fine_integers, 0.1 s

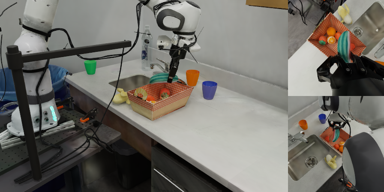R 456 -358 151, -7 25 -97, 82 56 9, 43. Camera -540 -1071 608, 69 60 -41, 66 -75 0
45609,-35835,15137,-13640,-26151,-2911,4285

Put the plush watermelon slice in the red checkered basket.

46441,-36343,15055,-13256,-26275,-3044,429
